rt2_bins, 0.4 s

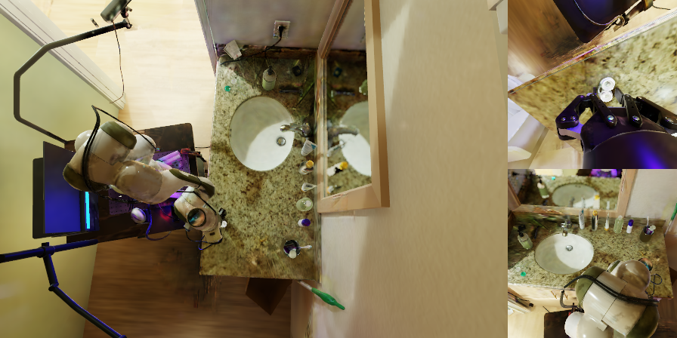R 289 -294 14, 13 -10 -99, 60 80 0, 49. Camera 452 -299 1311, 3 19 -98, 99 -16 0

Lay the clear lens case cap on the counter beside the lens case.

0 132 139 169 128 128 134 114
